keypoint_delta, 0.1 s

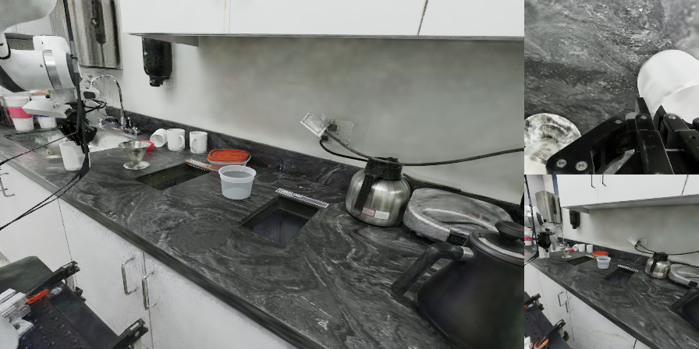R -591 294 866, 2 99 14, -98 0 21, 8. Camera 369, 3 36 93, 100 -8 0

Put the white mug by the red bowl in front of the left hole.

R500468499493499502508499498
